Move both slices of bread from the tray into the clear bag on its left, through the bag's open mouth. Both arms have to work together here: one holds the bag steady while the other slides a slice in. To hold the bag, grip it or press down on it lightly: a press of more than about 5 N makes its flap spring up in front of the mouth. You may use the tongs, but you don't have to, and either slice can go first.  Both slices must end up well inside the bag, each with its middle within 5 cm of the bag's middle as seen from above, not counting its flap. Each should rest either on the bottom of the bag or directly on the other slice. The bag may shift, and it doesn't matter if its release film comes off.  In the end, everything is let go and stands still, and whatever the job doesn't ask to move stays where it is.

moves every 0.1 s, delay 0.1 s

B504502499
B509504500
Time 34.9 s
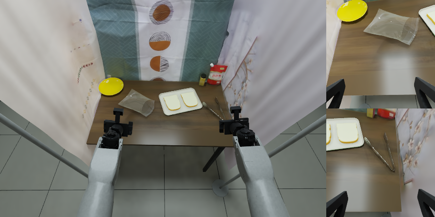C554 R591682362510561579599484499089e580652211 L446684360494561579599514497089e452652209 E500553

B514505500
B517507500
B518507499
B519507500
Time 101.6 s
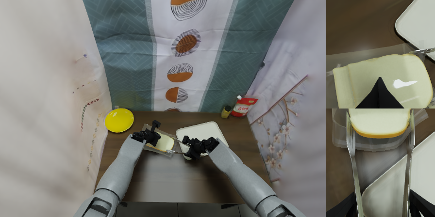C553 R538738346450584522541500591066e593645240 L497731368551573546577485438000e452646245 E500553

R499499500500500500496
R499500500500500500490
R500500499
R501500499
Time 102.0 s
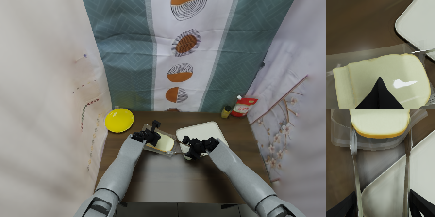C553 R538738346450584522541500591065e593645240 L497731368551573546577485438000e452646245 E500553

R508500496
R515499493
R519499492500500500486
R521503489499500500486
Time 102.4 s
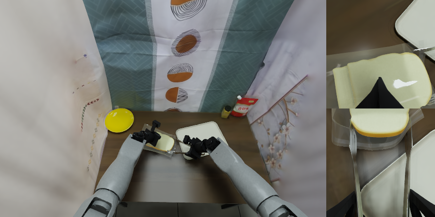C553 R541736346450584523540499591062e595645239 L497731368551573546577485438000e452646245 E500553

R515503491499500500487
R507502494499500500488
R504502496499500500460
R503501497499500500460
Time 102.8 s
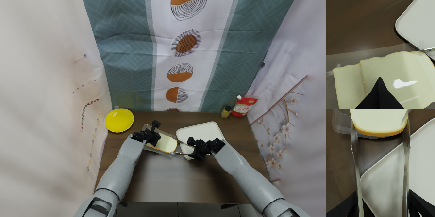C553 R544737344450584522540500592061e598645237 L497731368551573546577485438000e452646245 E500553

R502501497499500500460
R502502498
R502501498
R496503501
R490505505
R483506508
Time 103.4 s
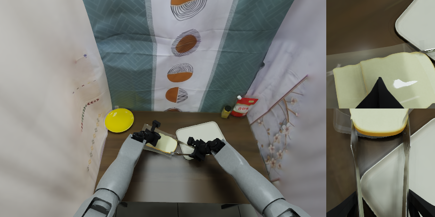C553 R544737344449583521540501592061e596645238 L497731368551573546577485438000e452646245 E500553

R479504510
R484501508
R486500506
R488501506
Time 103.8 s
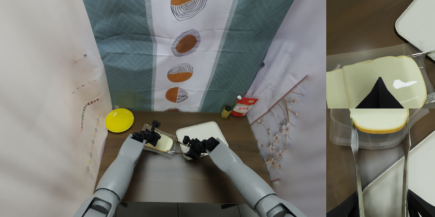C553 R537738347449583521540501592060e592645241 L497731368551573546577485438000e452646245 E500553

R489501506
R490500505
R491500504
R492501504
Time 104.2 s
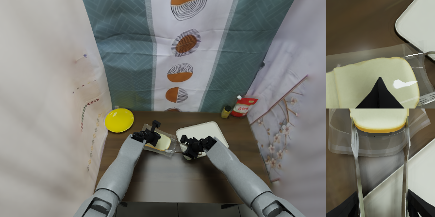C553 R535739348449583521540501592060e589645243 L497731368551573546577485438000e452646245 E500553

R490500505
R490500504
R491500503
R493500503
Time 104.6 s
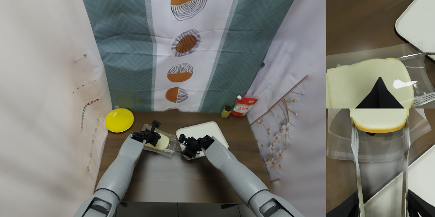C553 R532739349449583521540501592059e588645244 L497731368551573546577485438000e452646245 E500553

R496500502
R497500501
R498500501
R498500501
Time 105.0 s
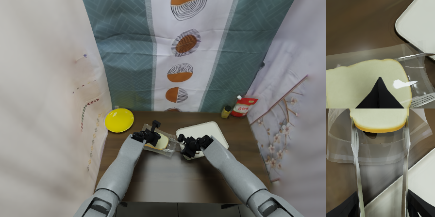C553 R532739350449584521540501592059e587645245 L497731368551573546577485438000e452646245 E500553

R498500501
R498499502501500500475
R499499502501500500493
R500499501500500500494
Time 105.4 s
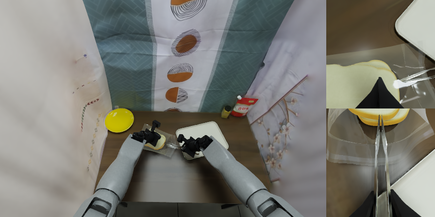C553 R531739350450584522540501592021e587645245 L497731368551573546577485438000e452646245 E500553

R500499501500500500494
R500500501500500500504
R500500500
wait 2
R508499496
R516498492
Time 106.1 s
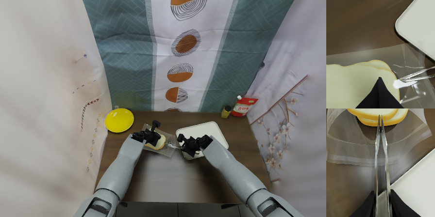C553 R531739350450584522540500592021e589645244 L497731368551573546577485438000e452646245 E500553

R528493488
R538493482
R530497485
R526491488 L500495500
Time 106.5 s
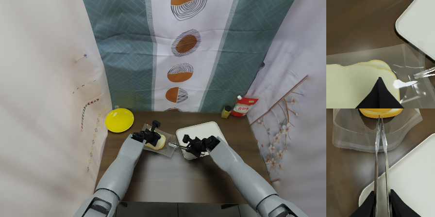C554 R538736345450584522540499592021e592645238 L493732367551573546577485438000e449646244 E500553

R522481488 L500489500
R521476490 L500486500
R533485492501504500500 L499486499502497500514
R539493491501508501500 L498486498503495500510
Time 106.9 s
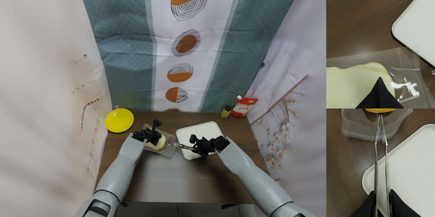C553 R549727344449583524541499591021e604644232 L497726368550572548578486439002e452647243 E500553

R537497488500509501500 L499489495502494500507
R536502488500509501500 L501490493501492500516
R536503492502510502500 L501489495503490500516
R536503495502511502500 L506488494504490499510
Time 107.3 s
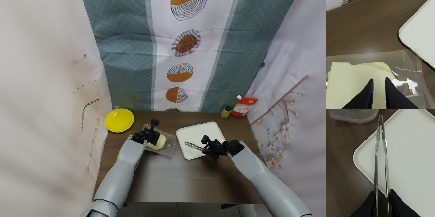C553 R565726342452581532554499584021e610643225 L495722368543571556585490448023e454649235 E500553

R537504493502511502500 L507490492503490499518
R537504493502511502500 L505490492502489500518
R536503493502510502500 L504489494503490500510
R536503493501510502500 L505488495503490499518
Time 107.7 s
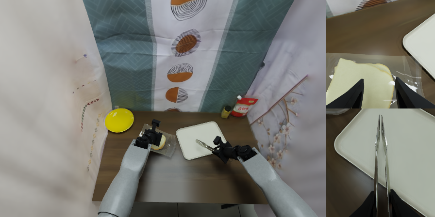C553 R579727341455579542566498575021e612643218 L496718366533568565592493461041e460650227 E500553

R537503494502511502500 L504489495503490499517
R537503495502511502500 L504489495503490500509
R536504493502511502500 L504491495503492500510
R537505493502511502500 L504492496502494499510
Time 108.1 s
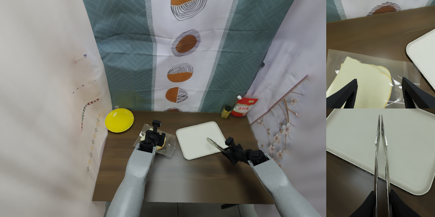C553 R593727340460576551577498564021e613642213 L497714364524566571596495473061e466651222 E500553

R536504493502511502500 L501494498502494500506e502500493
R535504494501511502500 L499494500502496500500e497500496
R535504494502511502500 L501495500502498499500
R534503495502511502500 L498496500
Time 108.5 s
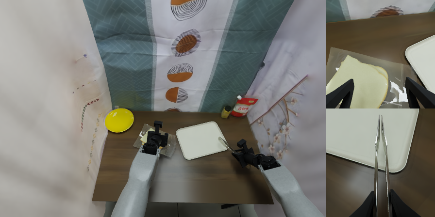C553 R608728339467574559586498551021e613642209 L498712363520564574597495478066e468651219 E500553

R535504494502511502500 L498498500
R535504495502511503500
R535504494502511503500 L499498501e491500502
R534510497502510502500 Le490500502
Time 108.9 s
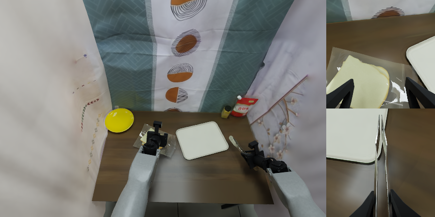C553 R623729338474571566593500537021e612643208 L497712363519564574598495480066e467651219 E500553

R532516500502510502500 L499499501
R521515501501507501500 L497499502
R511517510501503501500 L500499501
R507523516
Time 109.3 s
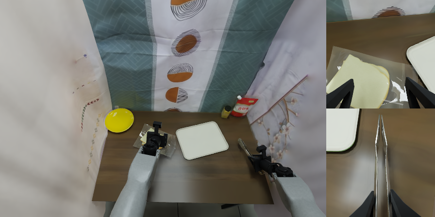C553 R632736337479570569596500528021e611643213 L497713363519564574598495480066e466651219 E500553

R506525517
R503521514
R500514510 Le492500502
R500509507 Le491500502
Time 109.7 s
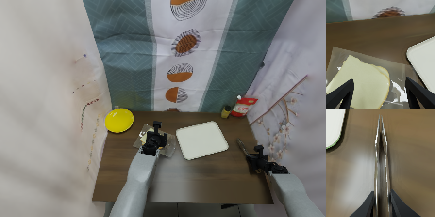C553 R634746342479570569596501528021e609644223 L498712363519564574598495480066e465651219 E500553

R500506504 L498499501
R499504502 L497499501
R499503499500500500540
R499502499500500500540
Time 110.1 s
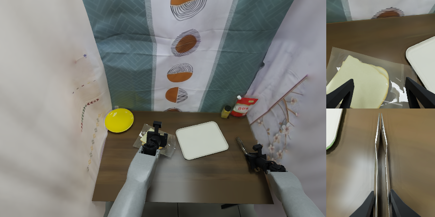C553 R634747343479569569596501528032e608643227 L497712363519564574598495479066e464651219 E500553

R499502498500500500540
R500500500500500499538
R500500500500500500525
R501501499500500500511
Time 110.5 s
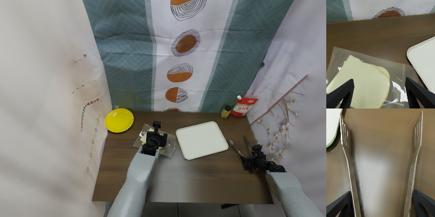C553 R633747343480569569596501528088e608644227 L497712363519564574598495480066e463651219 E500553

hold
hold
hold
R501490497
R501481495
